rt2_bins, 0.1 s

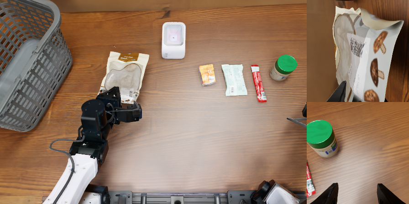R 296 -426 155, 70 -27 -66, -36 -93 -1, 44. L 332 194 150, 87 -16 -47, -46 8 -89, 22. Camera 24 34 915, 34 5 -94, 0 -100 -5

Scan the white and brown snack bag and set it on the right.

0 128 126 129 128 127 127 142 131 125 133 128 126 126 212
